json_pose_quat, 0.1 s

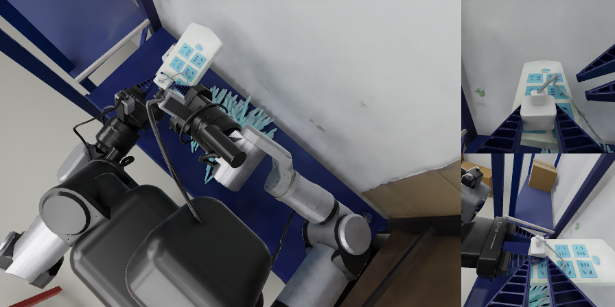R 270 300 391, 6 91 -40, 95 8 31, 23. L 291 351 343, 99 9 7, 9 -100 0, 40. Camera 147 -8 1126, 14 13 -98, 67 -74 0
{"right": {"position": [0.270, 0.300, 0.391], "rotation": [0.300, -0.502, -0.670, -0.457], "gripper": 0.023}, "left": {"position": [0.291, 0.351, 0.343], "rotation": [0.031, -0.681, -0.030, -0.731], "gripper": 0.040}}

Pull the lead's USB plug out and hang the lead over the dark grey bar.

{"right": {"position": [0.271, 0.308, 0.386], "rotation": [0.306, -0.496, -0.669, -0.461], "gripper": 0.015}, "left": {"gripper": 0.000}}
